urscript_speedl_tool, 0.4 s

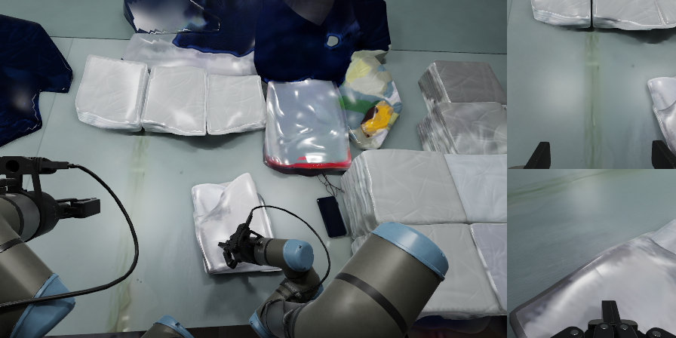R -11 988 228, -66 71 25, 36 1 93, 0. L -317 616 222, -2 88 48, 100 -1 5, 87. Camera 1051, 8 89 46, 100 -9 0

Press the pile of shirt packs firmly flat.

speedl(in_tool([-0.024, -0.034, -0.008, 0.00, 0.00, 0.00]), a=5) # right
rq_move(255) # right
speedl(in_tool([0.000, 0.000, 0.000, 0.00, 0.00, 0.00]), a=5) # left
rq_move(1) # left
